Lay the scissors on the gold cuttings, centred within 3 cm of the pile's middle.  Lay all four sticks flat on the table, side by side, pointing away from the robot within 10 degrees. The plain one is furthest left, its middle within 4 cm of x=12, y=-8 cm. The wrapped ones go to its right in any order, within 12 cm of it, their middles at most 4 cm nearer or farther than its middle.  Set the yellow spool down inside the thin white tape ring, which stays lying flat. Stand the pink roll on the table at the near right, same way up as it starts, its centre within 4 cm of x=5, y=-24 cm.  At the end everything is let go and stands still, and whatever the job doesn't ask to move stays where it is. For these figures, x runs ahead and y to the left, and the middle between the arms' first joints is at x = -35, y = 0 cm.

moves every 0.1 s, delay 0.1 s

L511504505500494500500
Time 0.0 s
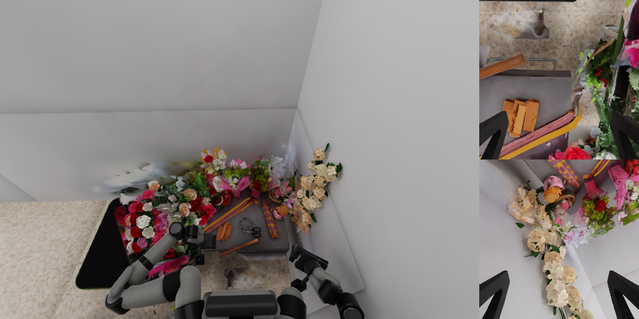C548 R564718321498563577413461530089e573732215 L454775344502600502400502495089e396721280

L521507510500487500500
L538511516500480499489e518529516
L547512522500476499489e524528523
L553511525501474499486
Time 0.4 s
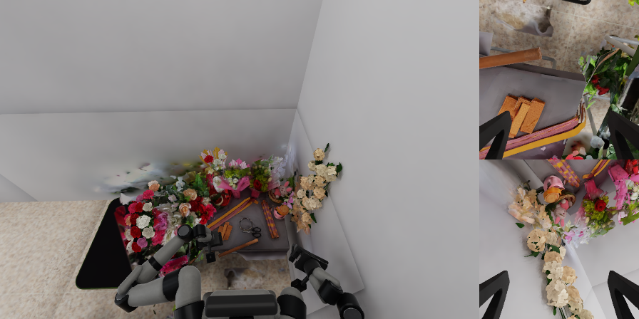C548 R564718321498563577413461530089e573732215 L464780347501600500404501473081e401728284

L552511529502471500492
L556511526501471499487e537512538
L555511527500471500491e541507541
L554509531502472500487
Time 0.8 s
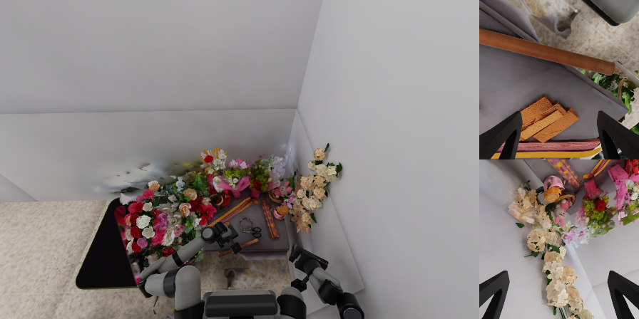C548 R564718321498563577413461530089e573732215 L484788357500600499424499435062e414737297

L557509529502472499492
L559512524500472499488e560505535
L559512523500473499492e566502531
L557508525501474499488
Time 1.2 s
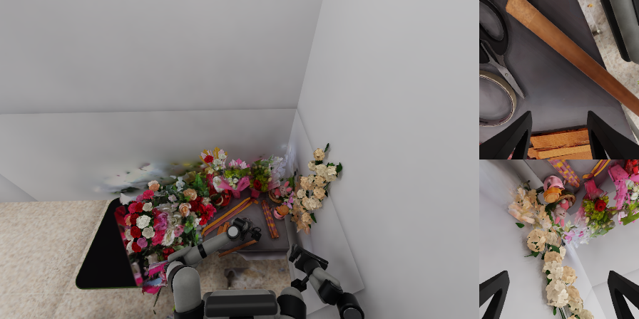C548 R564718321498563577413461530089e573732215 L504796368499600499458499409045e436741311

L557508523501475499492
L547507515500481499492
L539504509500486498500e545486511
L522502503500492498500e523487508
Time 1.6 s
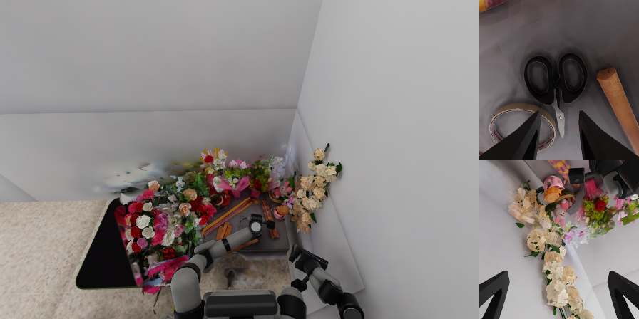C548 R564718321498563577413461530089e573732215 L523800378499600500489500401032e459741319

L506499502
L501497502
hold
hold
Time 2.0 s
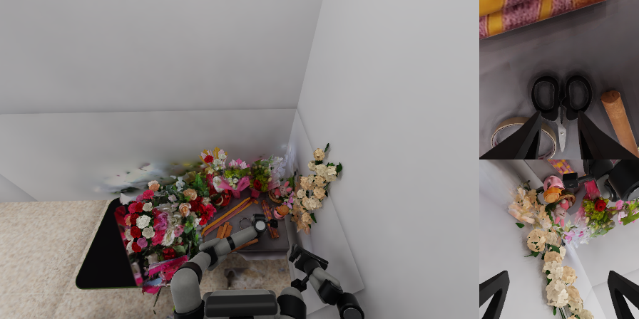C548 R564718321498563577413461530089e573732215 L525800378500600500494500400031e464739321

L502498500
hold
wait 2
L502508498500499500500
L503515496500497500500
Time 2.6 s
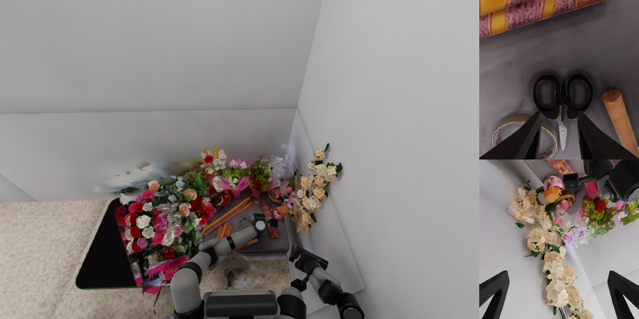C548 R564718321498563577413461530089e573732215 L525800379500600501495501400031e464739321

L503518495
L502519496e505498500
L501512498e503495502
L500503500
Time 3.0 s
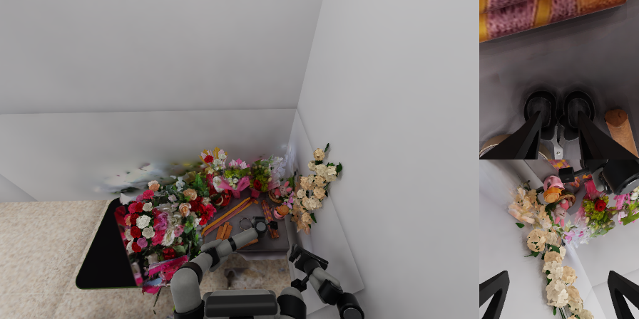C548 R564718321498563577413461530089e573732215 L526807377500600499497499400031e466740320

L502498502
L502498501
L502498501
hold
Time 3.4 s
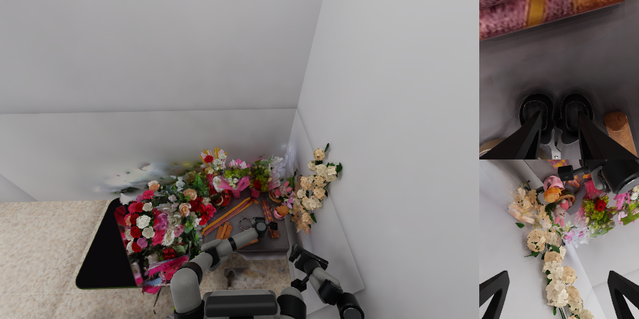C548 R564718321498563577413461530089e573732215 L526807377500600500497500400031e466739320

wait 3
L500500502
L500501503
L500502502
L499504501
L499505500e501494503
L500505500e501493504
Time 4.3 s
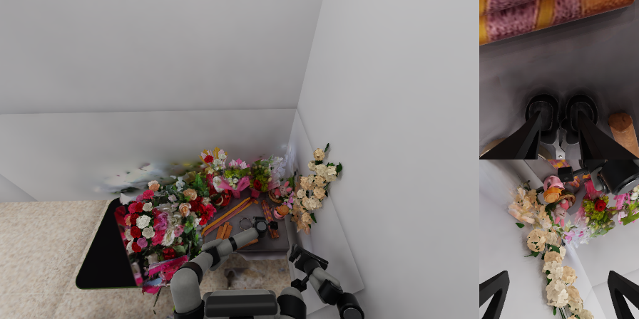C548 R564718321498563577413461530089e573732215 L527808378500600501497501400031e467739320

L499504500
L500504499
L500506497
L501507497
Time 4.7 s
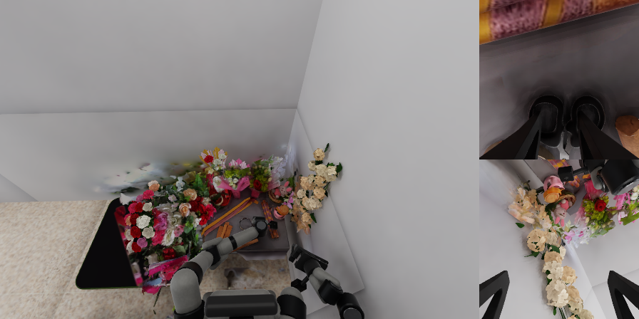C548 R564718321498563577413461530089e573732215 L526808379499600502497502400031e467737321

L501507497
L500500500500500500500
L500500500
hold
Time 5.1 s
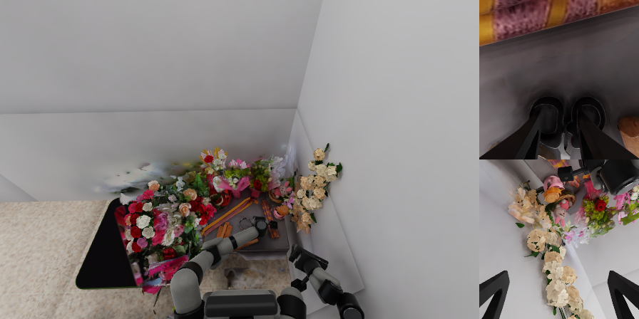C548 R564718321498563577413461530089e573732215 L526808380499600502497502400031e467737321

L500502498
L500502498499500500477
L500502498499500500477
L500502499499500500490
L500501499500500500492
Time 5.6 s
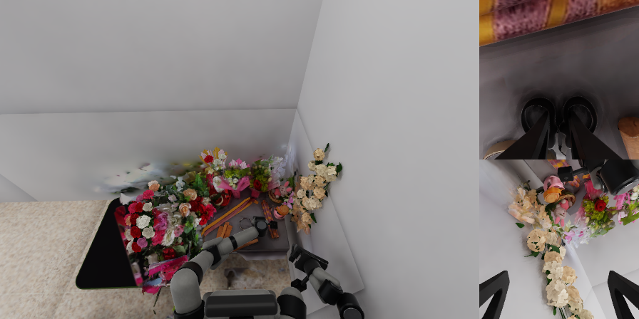C548 R564718321498563577413461530089e573732215 L526809380499600502497502400017e467737321

L500501499500500500492
L500501500500500500492
L497490500
L494480500
L493473501
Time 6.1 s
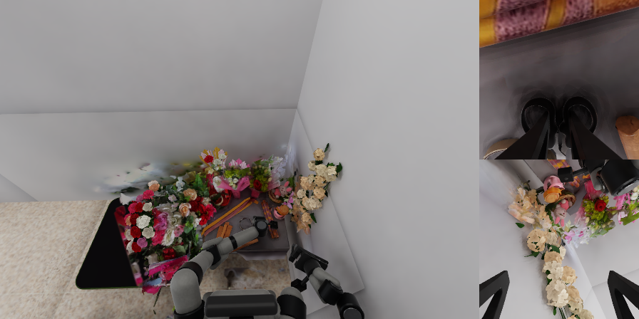C548 R564718321498563577413461530089e573732215 L526806379500600502497502400017e467737322

L492474502
L494486500
L497496500e496492504
L498501498e498494503
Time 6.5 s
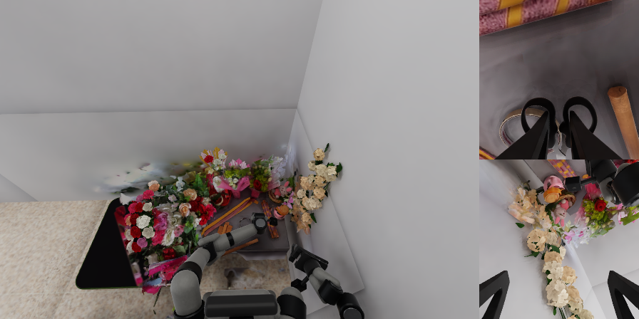C548 R564718321498563577413461530089e573732215 L525798380500600502497502400017e463733324

L498499501
L497500502
L497501501
L498501500
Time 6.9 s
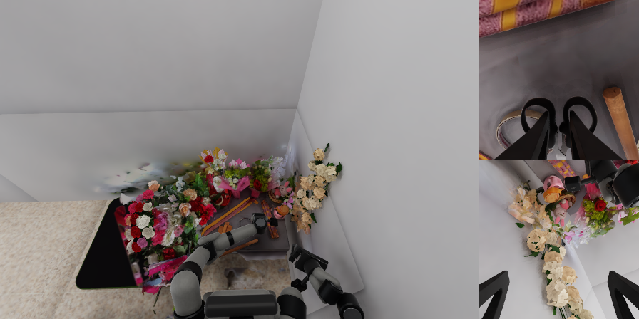C548 R564718321498563577413461530089e573732215 L525798379500600502497502400017e463732324

hold
hold
hold
L487499499
L475499499
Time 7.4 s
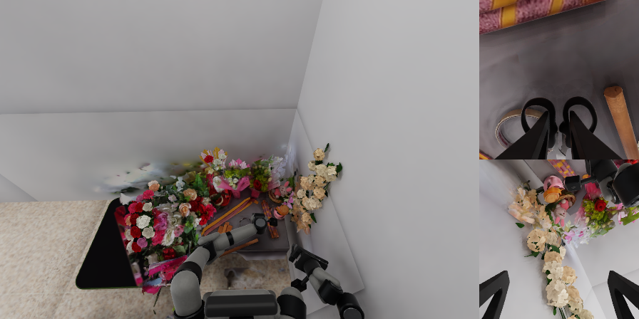C548 R564718321498563577413461530089e573732215 L524798379500600502497502400017e461732324

L457499498
L447499497498500500490
L438498498e445488492
L434499497e444485489
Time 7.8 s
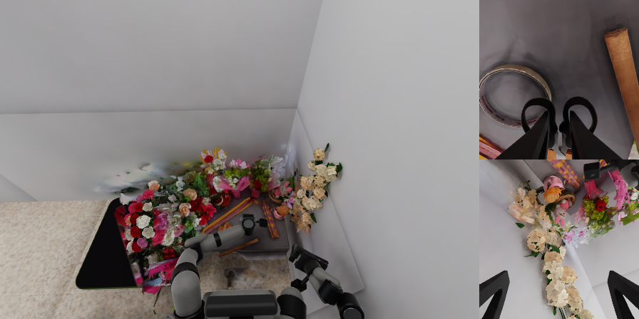C548 R564718321498563577413461530089e573732215 L507798377500600501497501400017e446731322

L442499500
L452504499
L472512499
L489520496
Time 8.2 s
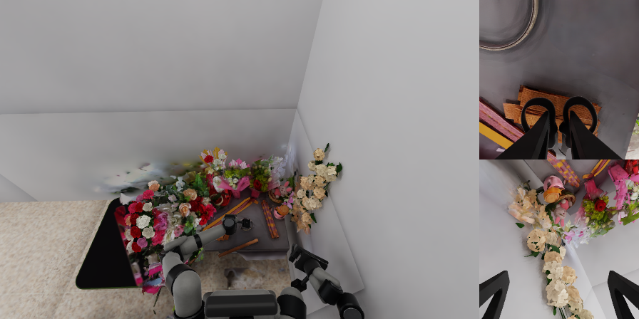C548 R564718321498563577413461530089e573732215 L486798377498600501498501400017e429727317

L501519495
L502515497
L504507499499501499514
L504502499499501498514
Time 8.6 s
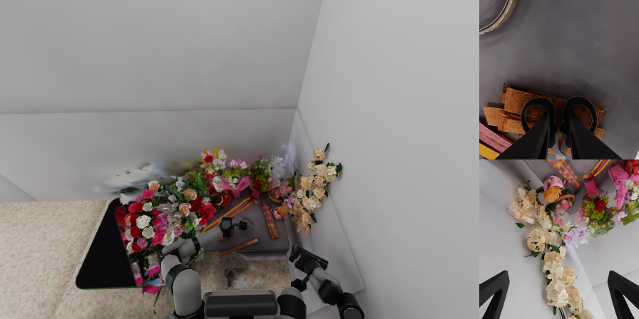C548 R564718321498563577413461530089e573732215 L482805375498600500498500400018e428729314

L504500500500500499511
L504500499
L503501498
L504500498
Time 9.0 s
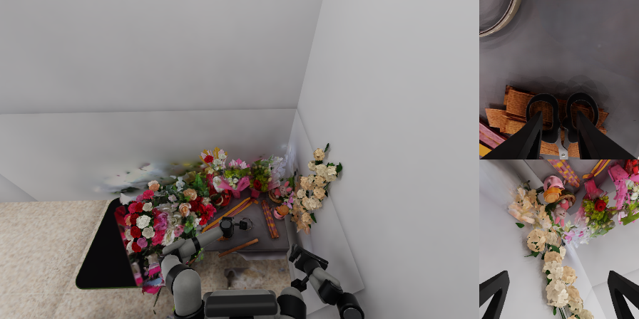C548 R564718321498563577413461530089e573732215 L482805376499600501498501400029e428730314

L503501498
L502501499
hold
hold
hold
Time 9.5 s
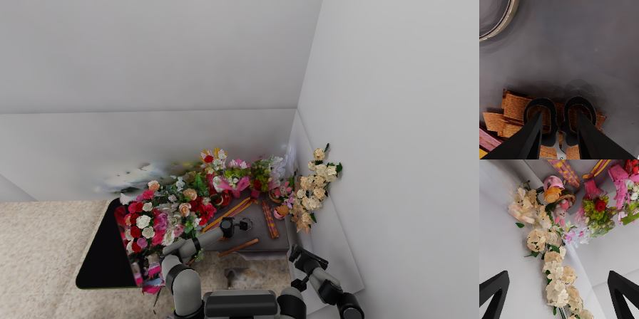C548 R564718321498563577413461530089e573732215 L483805376499600500498500400029e428730314

L499489500
L498479500
L501473499500499500500
L499473498500497500500
L515487483500490500507
